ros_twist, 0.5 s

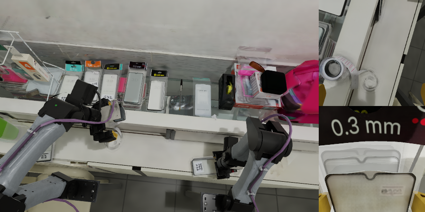R 167 -322 -175, -5 2 -100, -98 -18 4, 74. L 250 159 150, 14 -47 -87, -95 -31 1, 92. Camera 54 -26 879, 36 2 -93, 10 -99 1

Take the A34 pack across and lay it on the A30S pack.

right_twist: {linear: {x: 0.000, y: -0.001, z: -0.002}, angular: {x: 0.01, y: 0.00, z: 0.00}}
right_gripper: {position: 0.067}
left_twist: {linear: {x: 0.000, y: 0.000, z: 0.000}, angular: {x: 0.00, y: 0.00, z: 0.00}}
left_gripper: {position: 0.093}
